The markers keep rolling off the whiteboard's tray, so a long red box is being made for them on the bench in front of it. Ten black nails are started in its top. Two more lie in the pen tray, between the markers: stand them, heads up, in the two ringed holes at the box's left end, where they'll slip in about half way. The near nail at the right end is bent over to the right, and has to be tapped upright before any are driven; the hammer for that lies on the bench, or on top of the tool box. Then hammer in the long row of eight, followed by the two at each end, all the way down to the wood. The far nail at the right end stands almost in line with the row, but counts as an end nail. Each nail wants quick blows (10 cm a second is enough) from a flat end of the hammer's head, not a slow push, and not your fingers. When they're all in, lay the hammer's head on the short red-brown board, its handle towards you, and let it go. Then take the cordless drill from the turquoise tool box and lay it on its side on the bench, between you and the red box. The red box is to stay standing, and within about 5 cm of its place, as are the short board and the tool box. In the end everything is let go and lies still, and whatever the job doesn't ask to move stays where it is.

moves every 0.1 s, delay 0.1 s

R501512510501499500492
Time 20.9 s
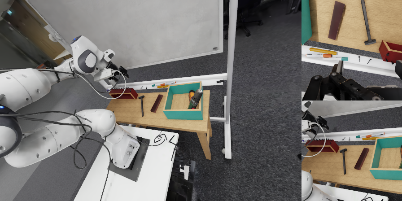C544 R405605410508598520401505515087e368526283

R503524521502499499492
R505542536504498499482
R506556547504497499487
R506564554503496499478
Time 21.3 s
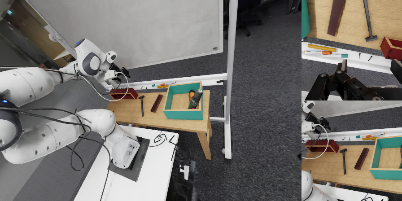C544 R406613417509596525401505514066e371521291

R506568557502496499488
R507569560502496499476
R508569561503495498486
R509568564503495498474
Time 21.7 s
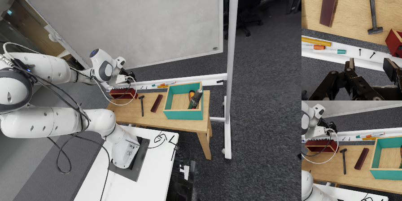C544 R408632431509595530401506512045e377513316

R509568565503495498483
R509568562503495498478
R509567559503496498485
R509564549502498499494
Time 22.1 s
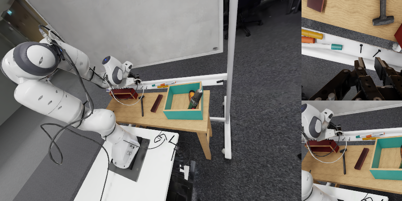C544 R409649446510593534401508507019e384513346

R509560540
R508551531
R506542525
R504526519
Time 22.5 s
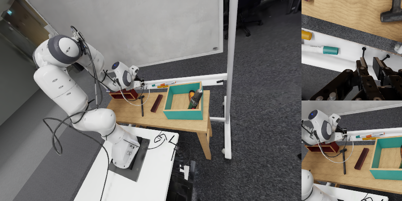C544 R411665454509594534401508507019e389519366

R504514514
R503505511
R503500509
R502499507
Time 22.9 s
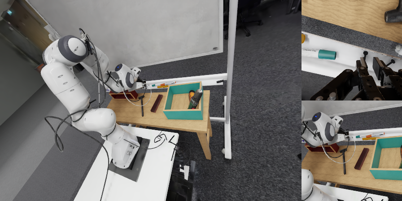C544 R411669456509594534401508506019e390523372

R502499506
R501500505
R501501504
R500501502
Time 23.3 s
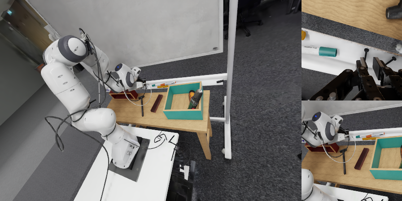C544 R411669457510593535401508507019e390523372

hold
hold
hold
hold
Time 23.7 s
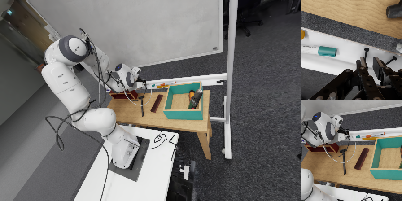C544 R411669457510593535401508507019e390524374

hold
R501506503
R501512506
R502518508500499500495
R502521509500499500495
R502520508
R502518508
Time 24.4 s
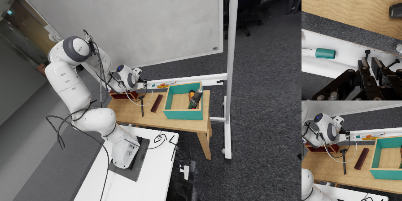C544 R412674459510593535401508506014e390526377

R501511506
R501506504
R500502503
hold
